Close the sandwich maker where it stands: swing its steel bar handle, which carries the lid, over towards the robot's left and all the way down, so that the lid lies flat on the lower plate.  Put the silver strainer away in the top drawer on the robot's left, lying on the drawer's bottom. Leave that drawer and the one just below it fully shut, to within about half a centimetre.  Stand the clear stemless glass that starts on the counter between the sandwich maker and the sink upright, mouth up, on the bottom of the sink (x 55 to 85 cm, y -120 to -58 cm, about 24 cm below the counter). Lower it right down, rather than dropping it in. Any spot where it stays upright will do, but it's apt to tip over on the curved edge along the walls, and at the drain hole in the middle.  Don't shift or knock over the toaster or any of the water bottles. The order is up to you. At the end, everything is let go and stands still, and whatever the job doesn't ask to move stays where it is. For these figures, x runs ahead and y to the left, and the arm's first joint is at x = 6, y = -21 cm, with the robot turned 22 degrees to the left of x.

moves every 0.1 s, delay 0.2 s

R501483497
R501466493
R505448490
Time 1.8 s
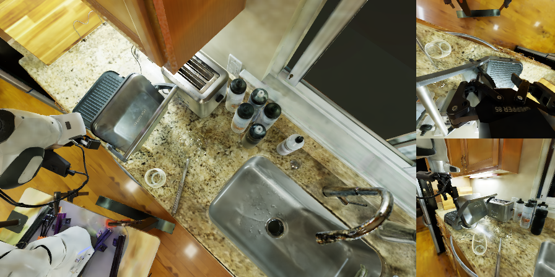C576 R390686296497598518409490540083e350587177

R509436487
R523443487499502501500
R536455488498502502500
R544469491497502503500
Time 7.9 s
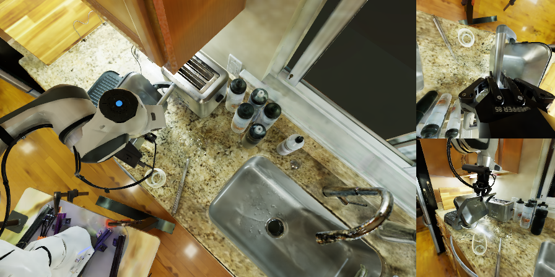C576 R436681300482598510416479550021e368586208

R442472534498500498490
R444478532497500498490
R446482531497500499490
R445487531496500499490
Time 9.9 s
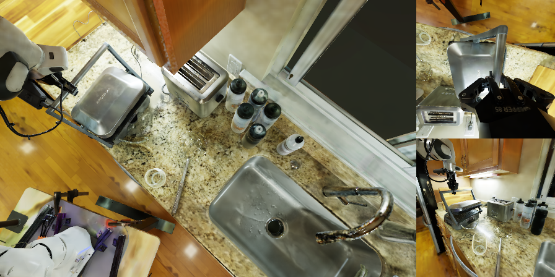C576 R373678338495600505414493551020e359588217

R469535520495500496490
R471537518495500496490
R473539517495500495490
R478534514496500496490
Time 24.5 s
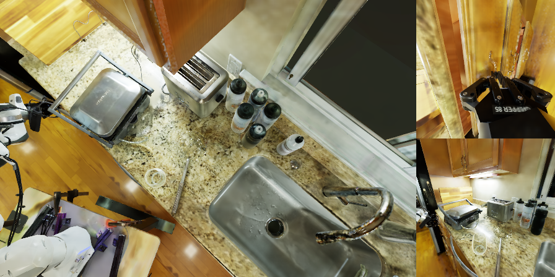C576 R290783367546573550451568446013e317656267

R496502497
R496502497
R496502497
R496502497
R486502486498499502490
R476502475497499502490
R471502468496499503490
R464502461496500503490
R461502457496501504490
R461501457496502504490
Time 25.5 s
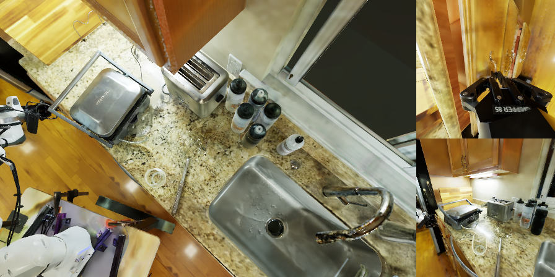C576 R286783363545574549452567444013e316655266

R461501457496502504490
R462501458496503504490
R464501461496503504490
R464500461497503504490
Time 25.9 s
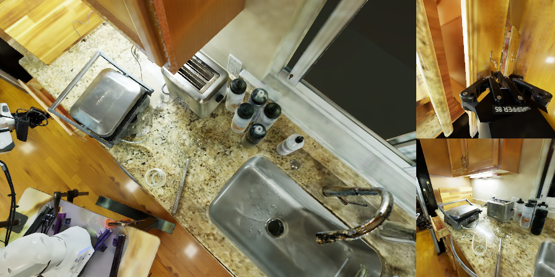C576 R275783351544577546452564440013e312652263

R465500462497503504490
R466500463497503504490
R465500463497503504490
R465500462497504504490
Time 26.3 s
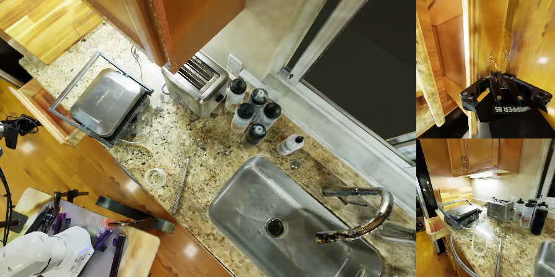C576 R265783340542579543451561437013e308650260

R466500464497504504490
R469499466497504504490
R471499469498504504490
R476499475498504503490
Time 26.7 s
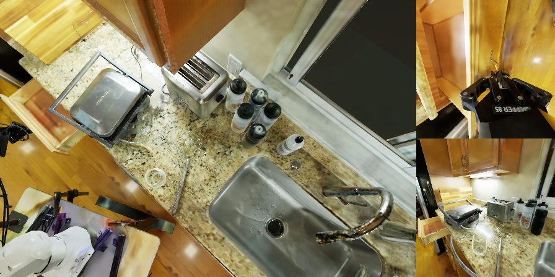C576 R256783329541582540450557435012e305649257

R480499479499504503490
R483499482499504502490
R485499485499504502490
R490499490499505502490
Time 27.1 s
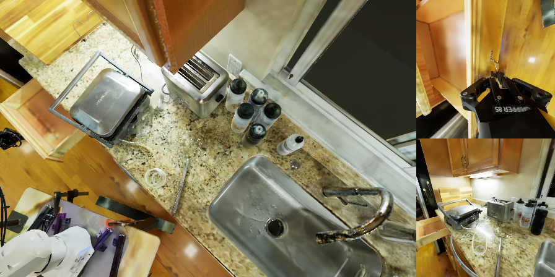C576 R248783321539584538449554433012e302649255

R491499491499505502490
R492499493500505501490
R493499493500505501490
R493498493500505501490
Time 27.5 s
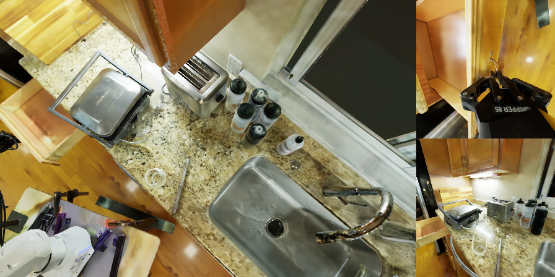C576 R244783317538585537448553432012e301648254

R492498493500505501490
R492498493500505501490
R493498493500505501490
R495498496500505500490
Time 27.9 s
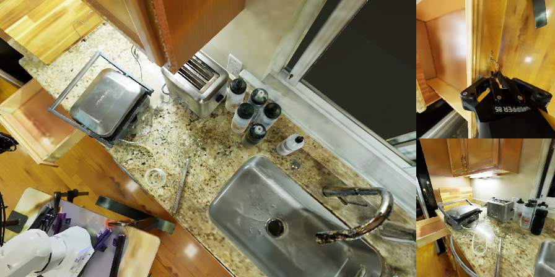C576 R243783315537585537448552432012e300648253

R497498498501506500490
R499498500501506500490
R500498501501506500490
R501498502501506500490
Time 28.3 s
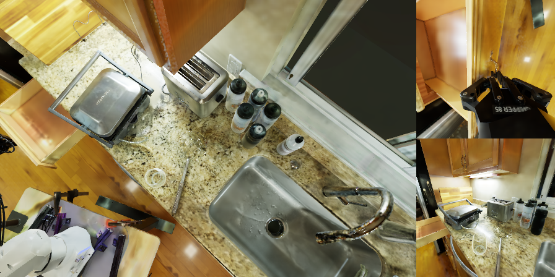C576 R241783313537586536448551431012e300648253

R501498502501506500490
R501498502501505500490
R501498502501504499490
R501498502
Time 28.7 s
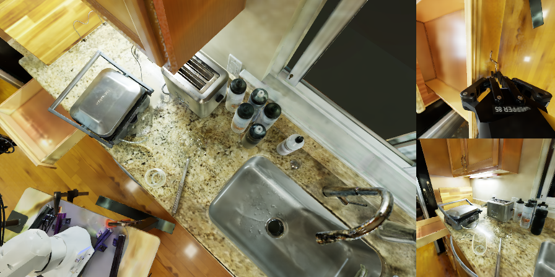C576 R241783313537586536446551433012e300649253

R501498502
R501498502
R501498502
R501498502
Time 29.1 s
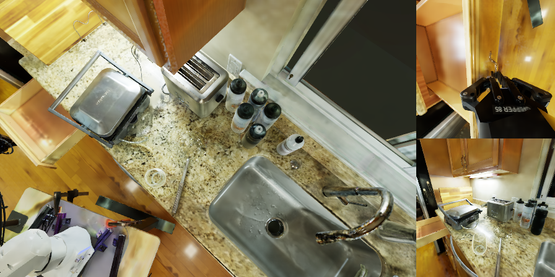C576 R241783313539585535445552435012e299650253

R501498502
R501498502500499500514
R501498502500499500514
R501499502500499500514
R502500502500499500506
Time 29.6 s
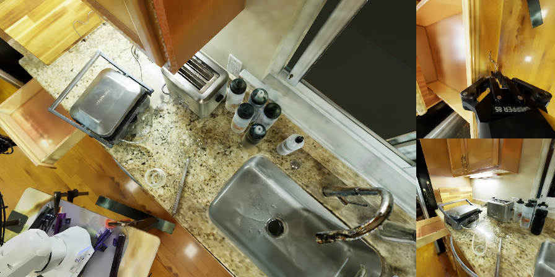C576 R241783313539585535445552435016e299650253

R504501503
R504501503
R504501503
R504501503
R504501503
R504501502
R504501502
R498485496498499501500
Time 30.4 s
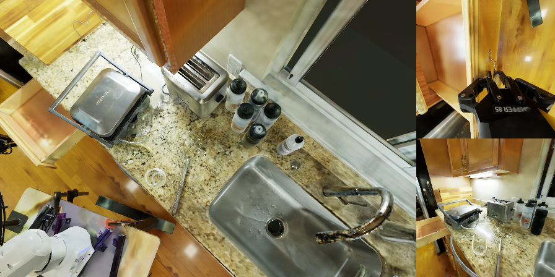C576 R240783313539585535444552435026e299650253

R492468490496499502500
R493445489490500505512
R495427489484502508512
R504417489480502509509
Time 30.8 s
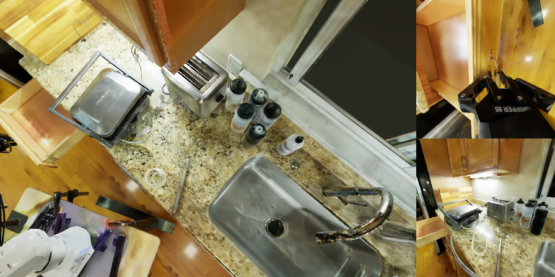C576 R240779314538586534445551434027e301647253

R514414491480502508500
R531420491483501506540
R540429487486501505540
R549438483490500504540
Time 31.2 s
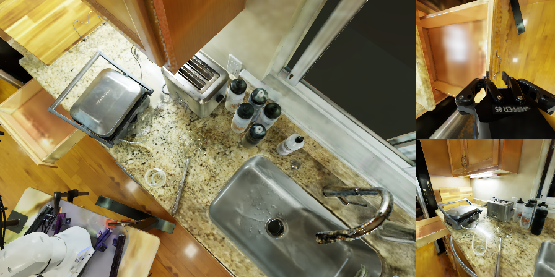C576 R241757316531593519440535429038e310632254

R554443481492500503538
R556444481494500503529
R555443483495499503521
R554442485495499504512
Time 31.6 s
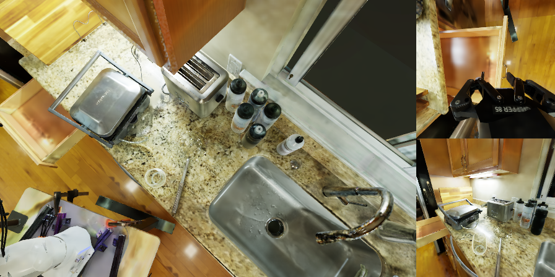C576 R257738317529595509437526427067e324616252

R552442486496499504500
R549444487497499505500
R546447488497499504500
R540453488498499504500
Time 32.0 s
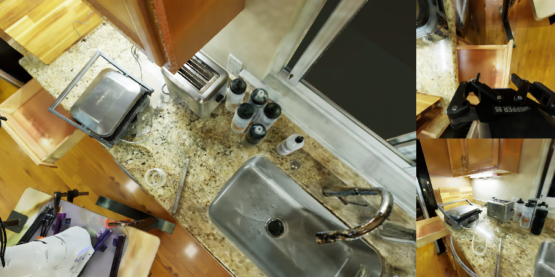C576 R276723316528596504436522426084e336602243

R536457488498499504500
R532463487498499504500
R530466487498498503500
R531469486498498503500
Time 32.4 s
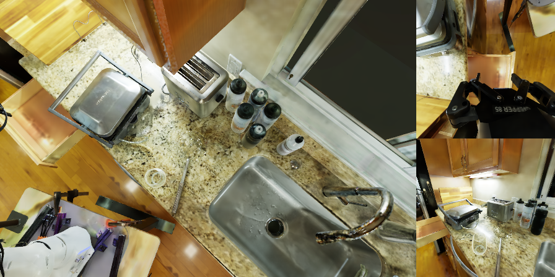C576 R291710315526597502435519426084e343593230

R532471485498498502500
R531472486498499502500
R533475485498499502500
R533477484498498502500
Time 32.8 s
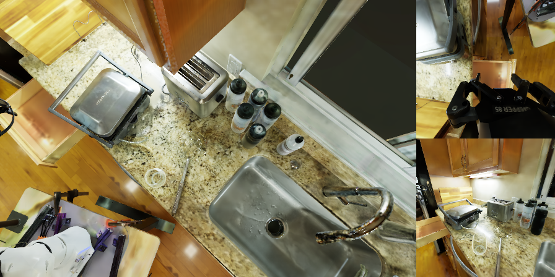C576 R304702313525597499435516426084e346589220

R533479484498498503500
R533481482498498502500
R534483481498498502500
R533485481498498502500
